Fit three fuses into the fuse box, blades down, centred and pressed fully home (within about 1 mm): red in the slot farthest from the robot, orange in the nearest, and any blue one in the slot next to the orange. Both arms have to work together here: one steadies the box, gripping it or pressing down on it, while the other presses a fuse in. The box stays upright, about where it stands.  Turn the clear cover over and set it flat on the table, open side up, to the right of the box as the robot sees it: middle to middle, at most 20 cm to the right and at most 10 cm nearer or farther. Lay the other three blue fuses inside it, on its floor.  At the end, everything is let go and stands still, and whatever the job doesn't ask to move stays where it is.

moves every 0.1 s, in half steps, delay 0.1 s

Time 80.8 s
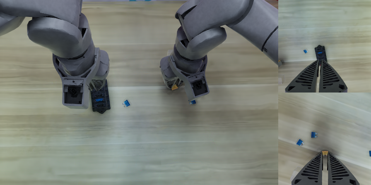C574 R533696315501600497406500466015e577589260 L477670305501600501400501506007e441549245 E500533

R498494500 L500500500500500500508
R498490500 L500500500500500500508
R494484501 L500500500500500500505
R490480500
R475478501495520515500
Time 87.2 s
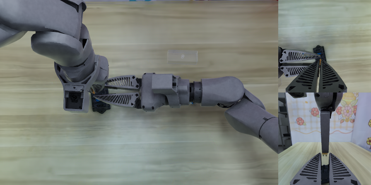C574 R476678305401512504504498600024e585620237 L476675304501600503400501507004e438550246 E500533

R504520503499498494500 L498496500
R504520503499498494500 L498494500
R504522501500496492500 L498494502
R504522499500496492500 L500496502
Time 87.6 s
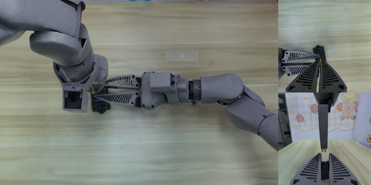C574 R477681306401516502502498600024e584620238 L476675304501600503400501507004e438550246 E500533

R502516500499498494500 L500496500
R502512498
R502508498
R502508498
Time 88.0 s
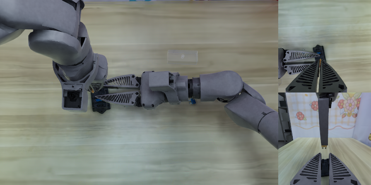C574 R477683306402518501501498600024e583620239 L476674305501600503400501507004e437549246 E500533

R502508498
R502506498
R502506498
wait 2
R502504513499498496495 L500500498500518500500
R504506523499496494495 L501500494498538500500
